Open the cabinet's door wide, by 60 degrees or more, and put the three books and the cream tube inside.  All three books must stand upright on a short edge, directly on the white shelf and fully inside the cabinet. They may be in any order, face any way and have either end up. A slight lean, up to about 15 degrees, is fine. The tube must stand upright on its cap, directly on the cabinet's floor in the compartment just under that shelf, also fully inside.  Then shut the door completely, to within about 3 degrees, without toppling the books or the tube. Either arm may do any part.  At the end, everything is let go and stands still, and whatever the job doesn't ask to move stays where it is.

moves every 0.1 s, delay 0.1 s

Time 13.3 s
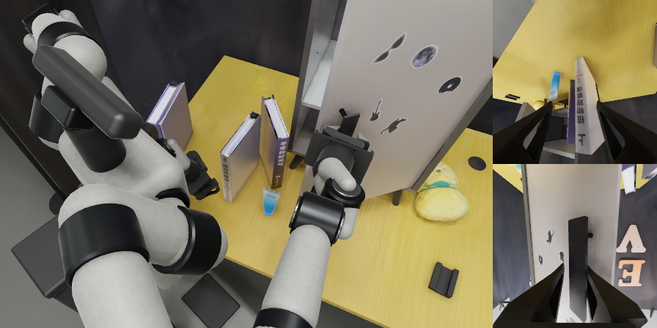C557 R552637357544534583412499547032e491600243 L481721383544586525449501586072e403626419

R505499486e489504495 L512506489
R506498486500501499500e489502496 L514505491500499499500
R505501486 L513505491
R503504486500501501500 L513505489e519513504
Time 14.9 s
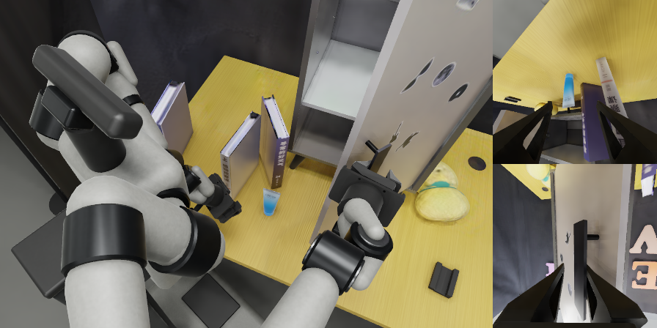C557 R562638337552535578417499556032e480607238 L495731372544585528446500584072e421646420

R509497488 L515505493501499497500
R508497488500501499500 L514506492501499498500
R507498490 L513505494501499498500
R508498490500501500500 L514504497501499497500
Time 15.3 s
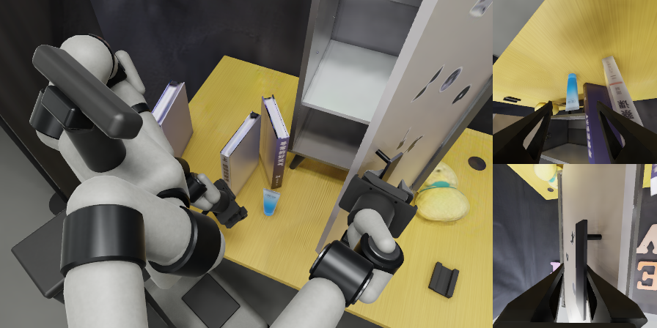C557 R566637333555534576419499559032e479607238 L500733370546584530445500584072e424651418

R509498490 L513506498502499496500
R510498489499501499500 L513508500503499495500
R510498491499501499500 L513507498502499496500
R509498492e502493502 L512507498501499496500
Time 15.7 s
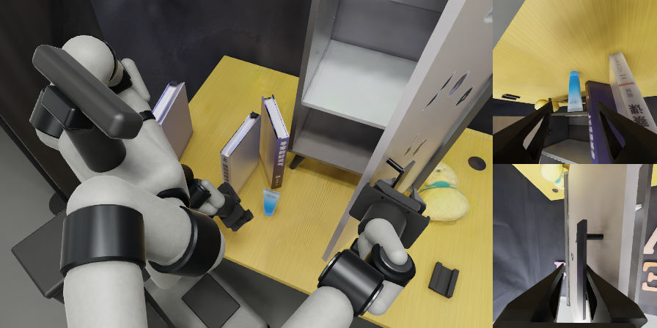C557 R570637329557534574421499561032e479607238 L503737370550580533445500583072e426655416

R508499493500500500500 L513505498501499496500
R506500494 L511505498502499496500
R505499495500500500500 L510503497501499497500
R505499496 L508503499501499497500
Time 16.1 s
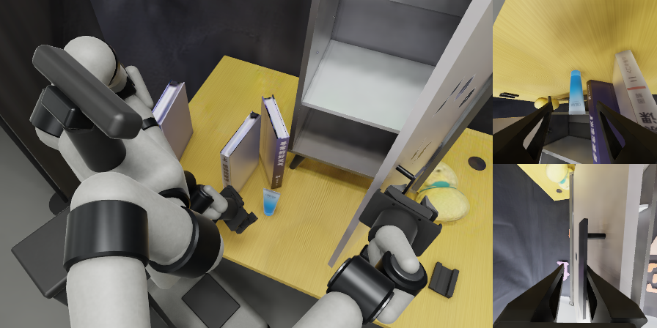C557 R574637325559535573422499563032e480605238 L506740370553577536444500583072e428658414

R505499497500500500500 L507502501501499497500
R504498498 L507502502501499497500e508501499
R504498498 L507501500e509500499
R504497498501500499500 L506501498501501498500
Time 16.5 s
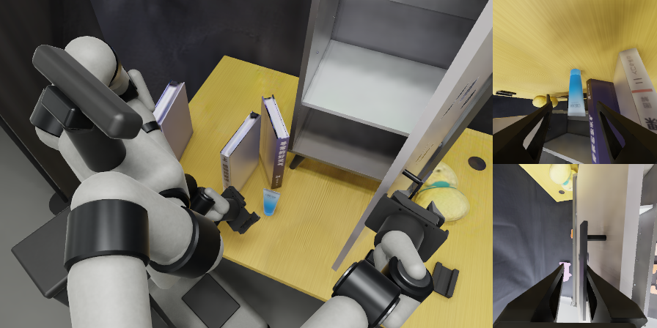C557 R576638323559535572423500564032e480605239 L508741372555574538443500582072e429660414

R503497499 L504502498
R503498499 L503502498501501498500
R504499498 L504501498
R503499498500500500500 L503502497500500498500e509500499
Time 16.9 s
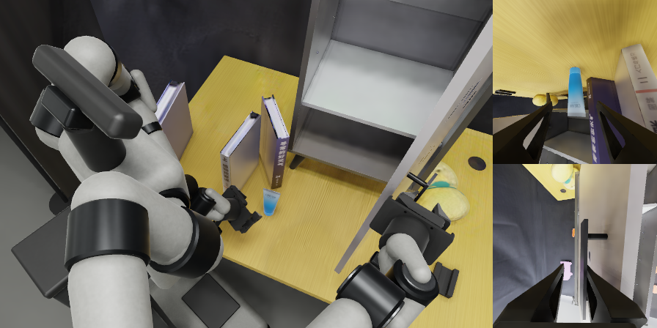C557 R578637322561534572424500565032e481604239 L509742374557572540443499582072e431660413

R502499500 L504502497e510499499
R502498500 L505501498500500498500
R503498499 L506500500501500497500
R503497499 L505501499
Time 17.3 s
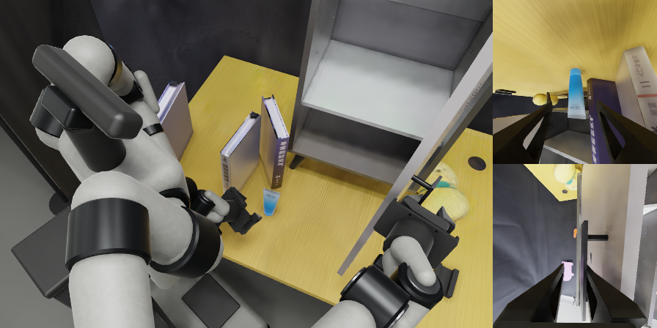C557 R579638321561535571424500565032e482604239 L509743374559570541443500582072e432660413

R503497499500499500500 L505502498500500498500
R503497499 L505502497e510499498
R501498500 L504501497e510498499
R499499502 L504498496
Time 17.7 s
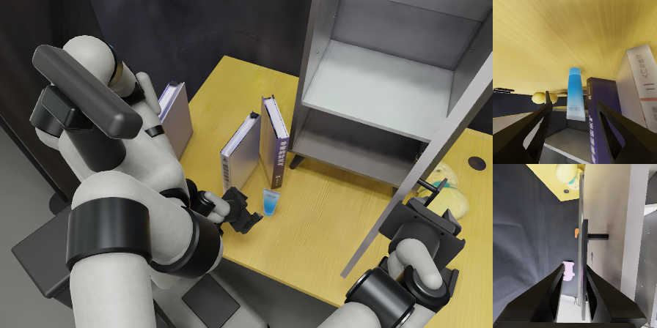C557 R581637320562535570425500566032e482603239 L510744374560569541443500582072e434660413

R498498503 L504497498
R498498503 L503498498
R498498502 L501499497
R498498502 L501500498
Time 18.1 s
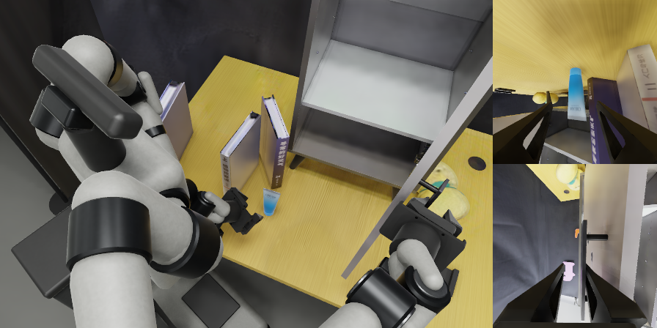C557 R581637320562535571425500566032e482603239 L510744374560569541443501583072e435660413

R499498502
hold
hold
hold
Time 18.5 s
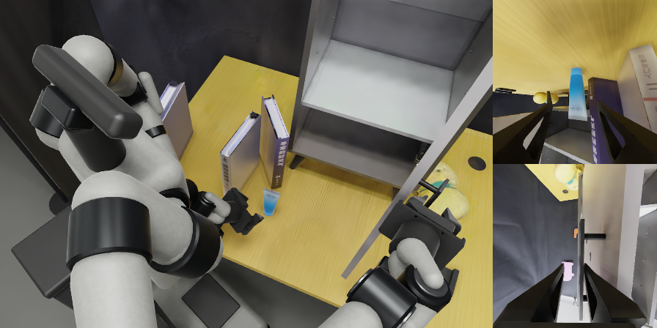C557 R580637320561535571424500565032e483603239 L510744373560569540444501583072e435660412

hold
L503504503503500497500
L506508507505500494500
L505510507505500493500
L506508507504500495500
L509506507503501496500e514501496
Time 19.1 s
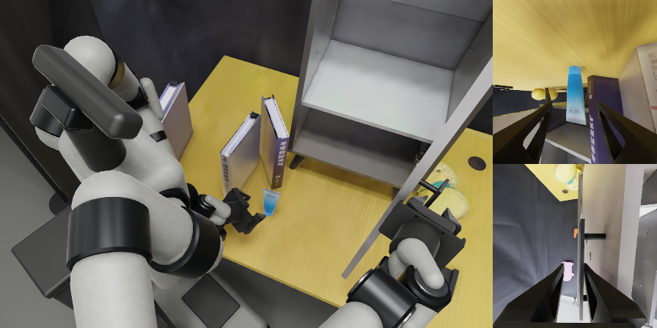C557 R580637320561535571424500565032e483603239 L512747376565562545443500582072e436663410

L512505508502500496500e516499496
L510502507502501497500
L510501507
L511502509
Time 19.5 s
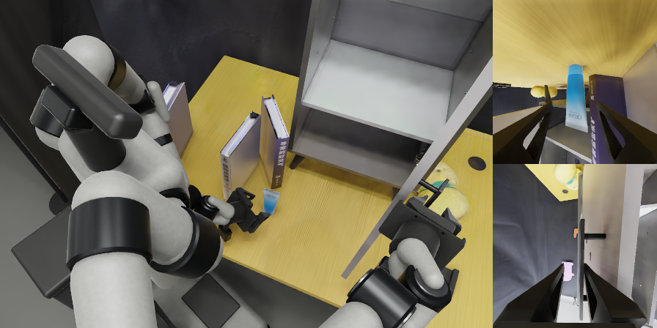C557 R580637320561535571424500565032e483603239 L516748378568559545444502583072e440663409

L514501511
L511500509e510495500
L510500509e511495500
L512500510
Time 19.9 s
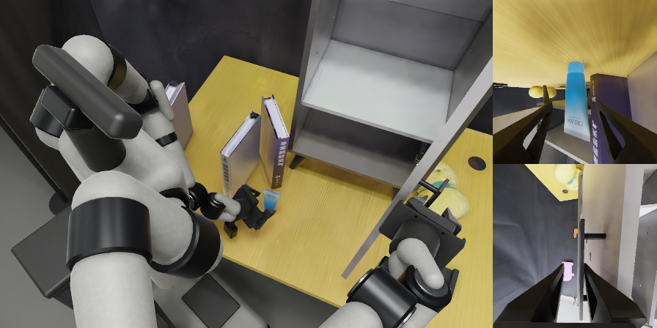C557 R580637320561535571424500565032e483603239 L521749382567558545443502582072e442663409

L513501510
L509500508
L505499505501500500495
L501500503501500501495
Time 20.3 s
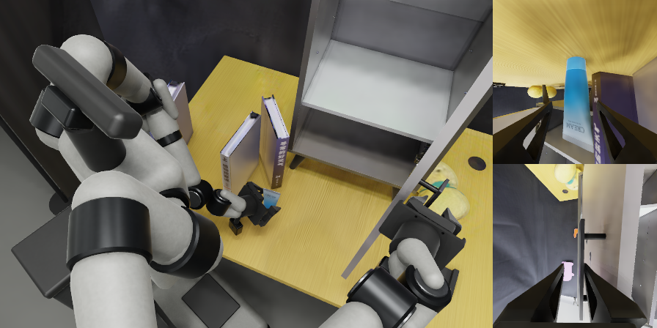C557 R580637320561535571424500565032e483603239 L524749383568558545443502582070e444662409

L501501503501500500491
L501500503501500500491
L501500502501500500491
L501499501500500500491
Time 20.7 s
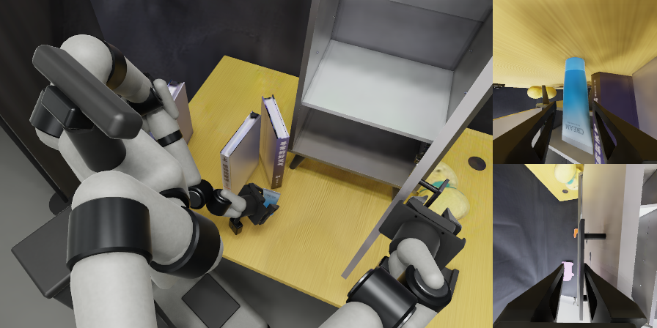C557 R580637320561535571424500565032e483603239 L524749384567558546443501582057e444662409

L501500501500500500491
L501500501500500500491
L500500500500500500491
L500500500500500500491
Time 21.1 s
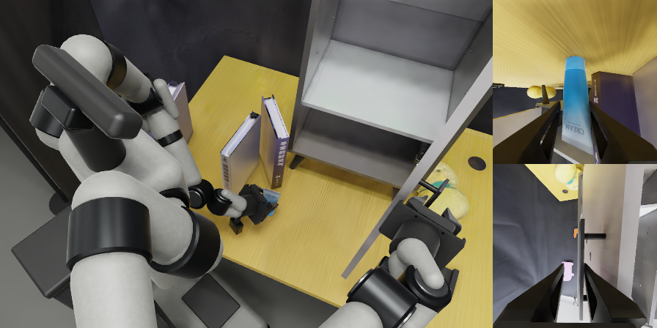C557 R580637320561535571424500565032e483603239 L524749384567558546443501582042e444662409

L499500500500500500491
L500500500500500500491
L500500500500500500495
L499500500500500500495
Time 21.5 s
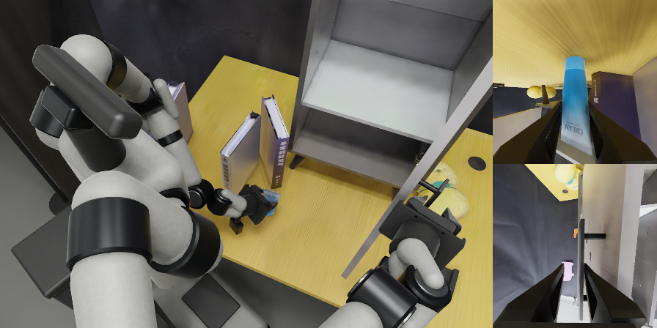C557 R580637320561535571424500565032e483603239 L524749384567558546443501582039e444662409

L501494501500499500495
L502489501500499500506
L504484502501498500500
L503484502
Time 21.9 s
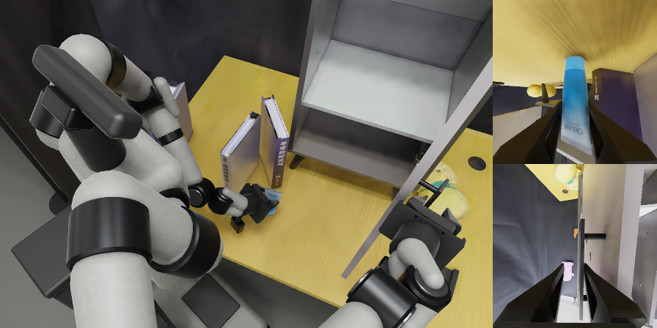C557 R580637320561535571424500565032e483603239 L526745384567557547443501582035e445660409

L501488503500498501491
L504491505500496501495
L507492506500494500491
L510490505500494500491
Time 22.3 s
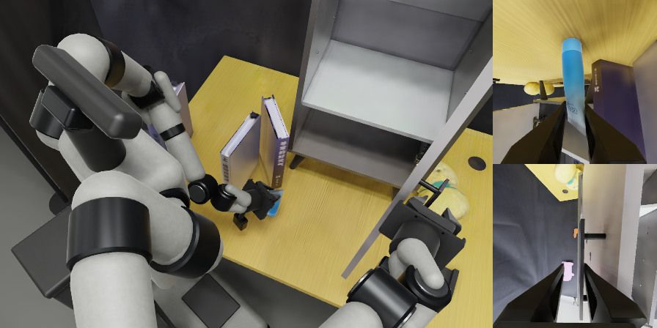C557 R580637320561535571424500565032e483603239 L527742387565558550439500579026e446658410

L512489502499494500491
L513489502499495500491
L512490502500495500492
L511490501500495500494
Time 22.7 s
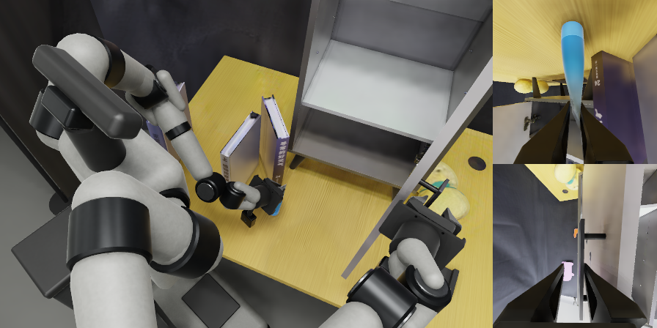C557 R580637320561535571424500565032e483603239 L531738388560558555433500574009e448658410

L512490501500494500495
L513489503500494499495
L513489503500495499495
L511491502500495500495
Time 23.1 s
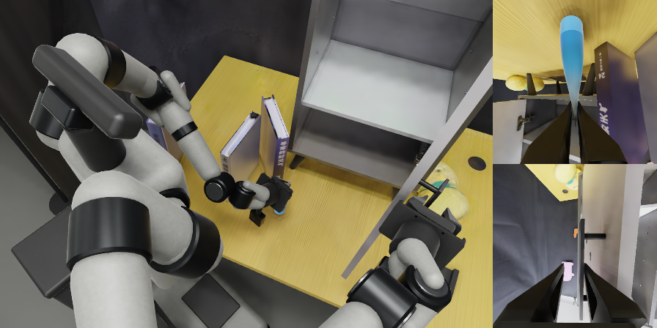C557 R580637320561535571424500565032e483603239 L536734389557558559428501569007e450658409

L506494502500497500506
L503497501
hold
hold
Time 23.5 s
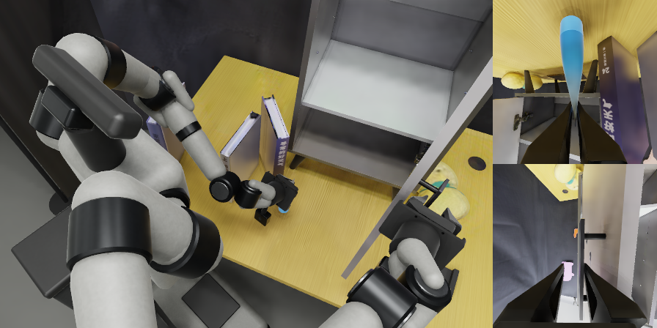C557 R580637320561535571424500565032e483603239 L538733389555558560426501567007e452658408

hold
L500502501502499499500
L500505501503500497500
L500507499504500496500
L498509495504501497500
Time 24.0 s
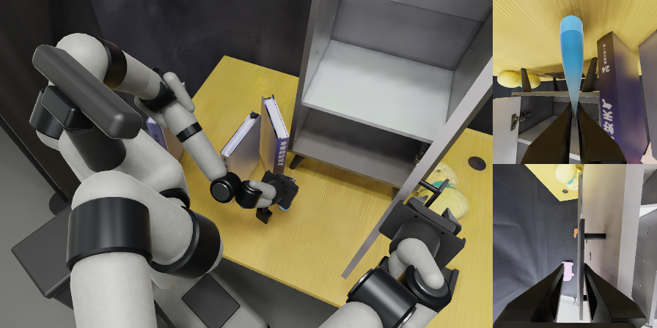C557 R580637320561535571424500565032e483603239 L538734391557553563426500567007e452659407

L499506494502500498540
L500502496500500499540
L500500497500500500540
L499501498500500500530
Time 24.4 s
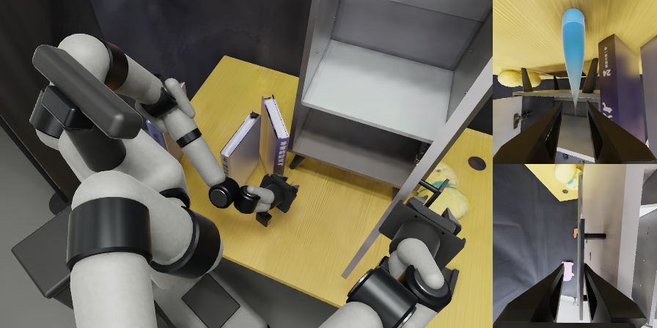C557 R580637320561535571424500565032e483603239 L538735390557551564426500567050e452661406

L499501498500500500518
L499501498500501500507
L499501498
L499501498
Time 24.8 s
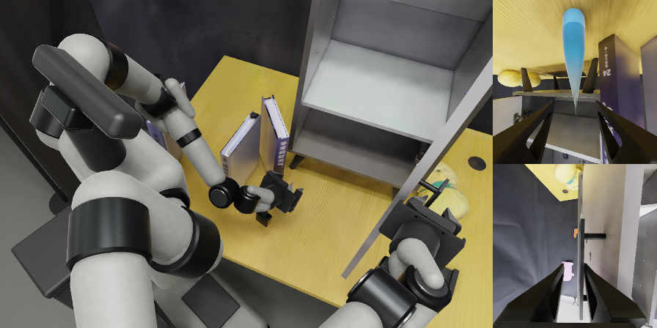C557 R580637320561535571424500565032e483603239 L538735390558551564426500567067e452661406

hold
L497505495499500501500
L495509492498500502500
L494511491497500502500
L494510493497500503500
L496508495498500502500
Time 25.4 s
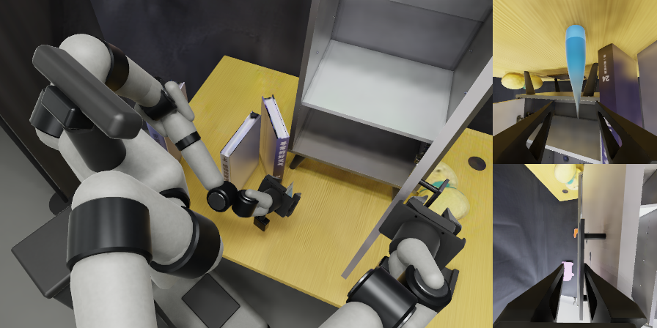C557 R580637320561535571424500565032e483603239 L536738387556554562426501567067e452662405

L497508496
L498509496498500501500
L498509497
L499508497
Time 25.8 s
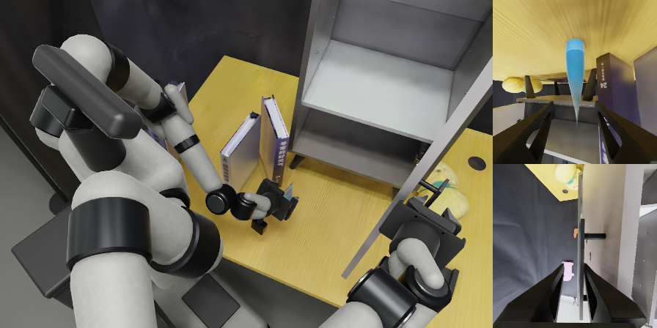C557 R580637320561535571424500565032e483603239 L535741385556556561426501567067e452664404

L499508498499500501500
L500506498
L501505498
L500504500
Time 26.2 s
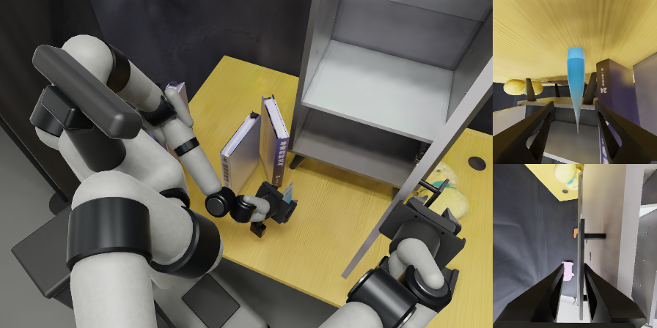C557 R580637320561535571424500565032e483603239 L534744385555557561426500567067e451665403

L500504500
L502504501
L501505501
L501505500
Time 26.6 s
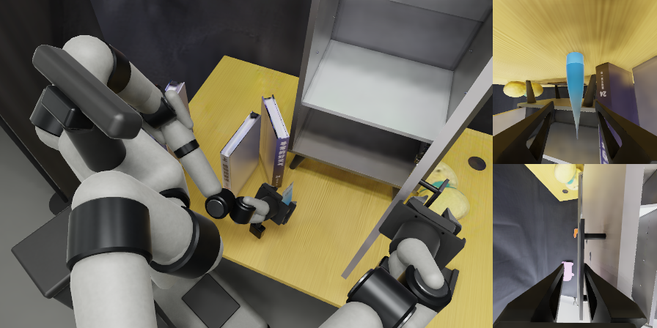C557 R580637320561535571424500565032e483603239 L534746384555557561426500567067e451666402

L502505500
L502504501
L503503501
L503503502
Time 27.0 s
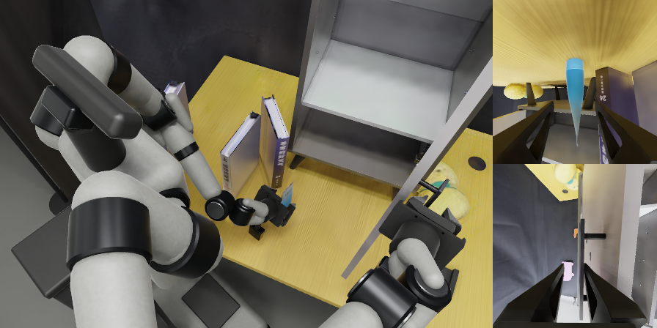C557 R580637320561535571424500565032e483603239 L534748384555558560426500567067e451667401

L503503501
L503502501
L503500501
L503499502
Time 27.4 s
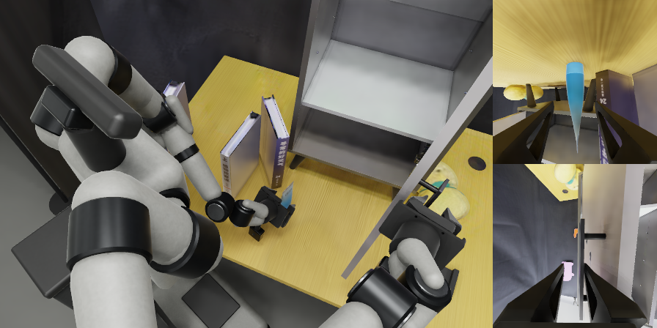C557 R580637320561535571424500565032e483603239 L534750384555558560426500567067e451668400

L503498502
L503498502
L503498502
L502499501
hold
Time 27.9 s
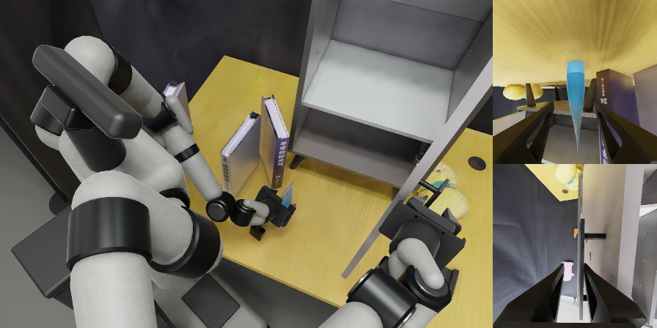C557 R580637320561535571424500565032e483603239 L534749385555558560426501567067e452668400

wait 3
L501500503500500501495
L502500505500500501495
L501500504500500501491
L499501502500500501491
L498501501500500501491
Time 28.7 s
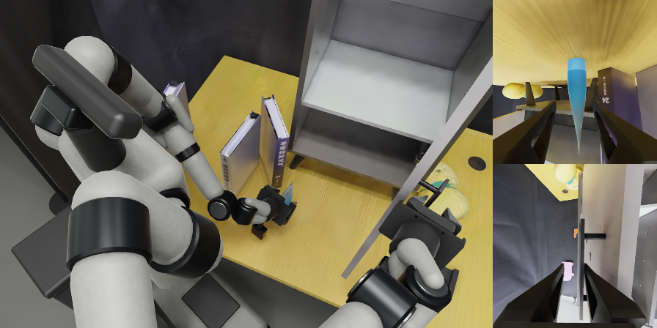C557 R580637320561535571424500565032e483603239 L535749385555558560426501567055e452668401

L498502501500500501491
L498501501500500501491
L498501501500500501491
L499501501500500500491
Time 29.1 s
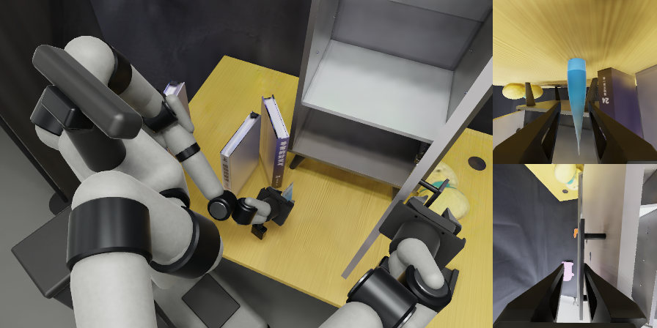C557 R580637320561535571424500565032e483603239 L535749385555558560426501567041e452668401

L500501501500500500491
L500500500500500500491
L499500500500500500491
L499501500500500500491
